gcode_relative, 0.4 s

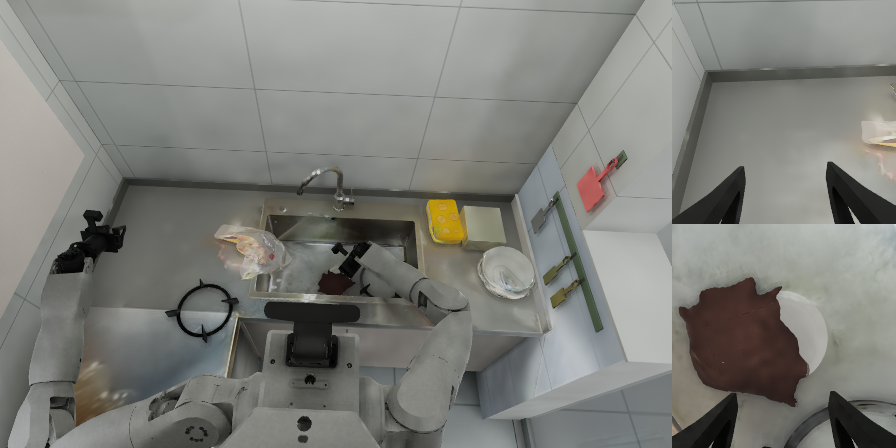R 654 -89 94, 12 29 -95, 83 -55 -6, 59. L 553 678 516, 87 -6 -49, -6 -100 1, 54. Camera -123 -39 1629, 55 0 -84, 3 -100 2

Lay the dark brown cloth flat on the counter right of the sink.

T1 G91 G1 X2.3 Y-1.9 Z-31.5 A0.0 B0.0 C0.0 S59.5
T2 G91 G1 X0.0 Y0.0 Z0.0 A0.0 B0.0 C0.0 S54.8
